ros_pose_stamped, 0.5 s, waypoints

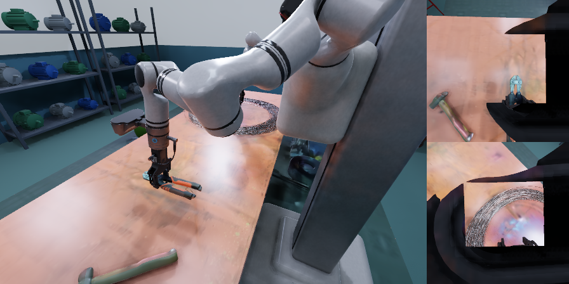R 354 -361 132, 17 1 -98, 76 -64 13, 62. L 370 312 70, 13 0 -99, 5 -100 0, 44. Camera 29 631 472, 37 -77 -52, -90 -43 0
right_pose: {position: {x: 0.3535, y: -0.3606, z: 0.1319}, orientation: {x: 0.902, y: 0.423, z: 0.080, w: 0.034}}
right_gripper: {position: 0.0620}
left_pose: {position: {x: 0.3696, y: 0.3122, z: 0.0701}, orientation: {x: -0.997, y: -0.026, z: -0.066, w: 0.001}}
left_gripper: {position: 0.0442}

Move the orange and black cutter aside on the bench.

right_pose: {position: {x: 0.3535, y: -0.3604, z: 0.1319}, orientation: {x: 0.902, y: 0.423, z: 0.080, w: 0.033}}
left_pose: {position: {x: 0.3758, y: 0.3338, z: 0.0400}, orientation: {x: -0.997, y: -0.043, z: -0.067, w: 0.002}}
left_gripper: {position: 0.0000}
